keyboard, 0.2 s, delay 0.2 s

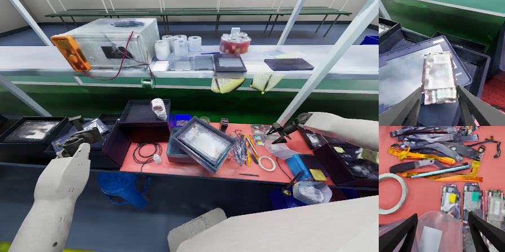R 548 698 449, -56 82 -7, -1 7 100, 71. L -517 505 365, -44 54 72, 87 8 48, 51. Base. Head -18 50. Camera 788, -1 78 63, 100 1 0

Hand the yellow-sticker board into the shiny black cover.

R> d1 f10 w1 L> a11 w2 q2 j1 x13
